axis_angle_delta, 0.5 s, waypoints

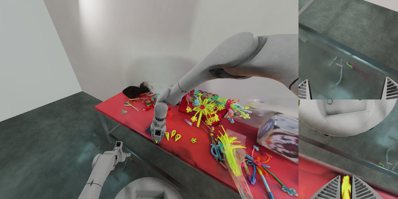R 440 -33 15, 0 0 -100, 14 99 0, 16. L 438 245 -195, 50 3 -87, 2 -100 -2, 119. Base. Camera 46 28 646, 83 1 -55, 3 -100 3

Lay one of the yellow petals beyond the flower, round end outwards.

right position: -0.1 -0.4 2.7; rotation: -0.88 0.33 -0.33 0.4; gripper: 0.8
left position: 0.0 0.0 0.0
base: 0.0 0.0 0.0
